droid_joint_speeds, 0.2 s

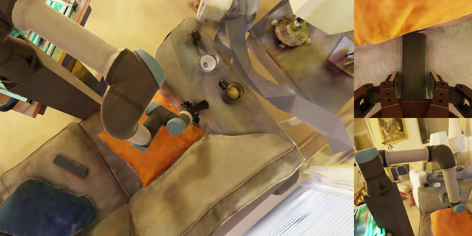R joints -158 9 76 -180 -56 121, 430 463 126, -14 54 -83, -97 8 21, 46. Camera 571 236 1350, -13 10 -99, 61 79 0

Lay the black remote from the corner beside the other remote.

[-0.14, -0.24, 0.39, -0.17, 0.37, -0.14, 0.93]
